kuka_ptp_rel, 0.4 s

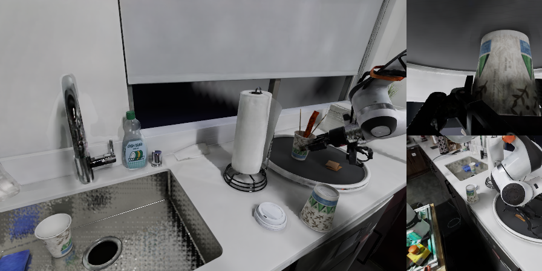R joints -12 30 -12 -112 98 135 -132, 684 -165 81, 71 40 -58, -49 87 0, 74. Camera 143 553 461, 83 -36 -42, -37 -93 5

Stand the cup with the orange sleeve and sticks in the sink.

PTP_REL {A1 0.27, A2 -0.80, A3 -0.32, A4 -0.22, A5 -0.78, A6 -0.09, A7 0.90}
GRIP(75.4)
